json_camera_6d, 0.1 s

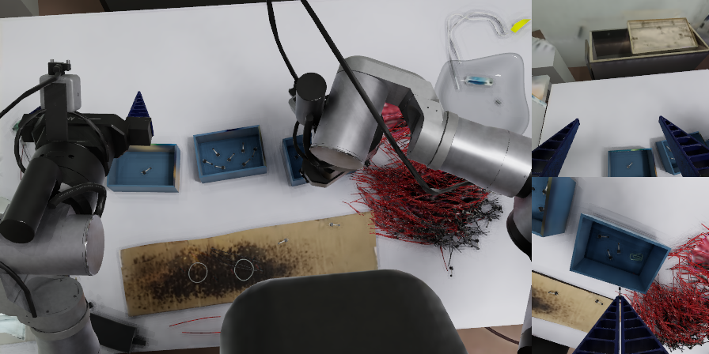R 114 -11 1067, 0 19 98, 82 -56 11, 4. L -228 -112 937, 6 -70 72, 100 3 -5, 103. Camera 1128, 0 -19 -98
{"right": {"position": [0.114, -0.011, 1.067], "rotation": [-0.567, -0.810, 0.152, 0.824, -0.556, 0.111], "gripper": 0.004}, "left": {"position": [-0.228, -0.112, 0.937], "rotation": [-0.010, -0.718, -0.696, 0.998, 0.032, -0.048], "gripper": 0.103}}

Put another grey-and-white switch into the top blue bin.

{"right": {"position": [0.102, -0.041, 1.101], "rotation": [-0.569, -0.808, 0.150, 0.822, -0.560, 0.103], "gripper": 0.000}, "left": {"position": [-0.228, -0.112, 0.937], "rotation": [-0.010, -0.718, -0.696, 0.998, 0.032, -0.048], "gripper": 0.103}}
